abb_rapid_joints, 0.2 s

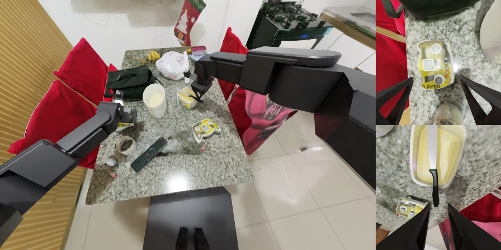R joints -71 5 94 -43 -76 13 72, 679 -35 124, 1 -1 -100, 80 -60 1, 36. L joints 21 -41 -39 90 33 35 -67, 561 362 75, 40 25 -88, 9 -97 -23, 99. Torso joints 60. Base. Camera 218 24 581, 52 1 -86, 2 -100 0
T_ROB_R: MoveAbsJ [-71.2,5.5,94.3,-42.9,-76.5,12.9,71.9], vmax, fine, tool0;
T_ROB_R: g_MoveTo 35.5;
T_ROB_L: MoveAbsJ [20.8,-41.2,-39.0,90.5,32.9,34.7,-66.9], vmax, fine, tool0;
T_ROB_L: g_MoveTo 98.9;
Set_torso [60.0];
Set_base [0.0,0.0,0.0];

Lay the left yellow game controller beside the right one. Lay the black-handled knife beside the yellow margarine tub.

T_ROB_R: MoveAbsJ [-71.1,5.4,94.4,-42.8,-76.7,12.8,71.7], vmax, fine, tool0;
T_ROB_L: g_MoveTo 100.0;
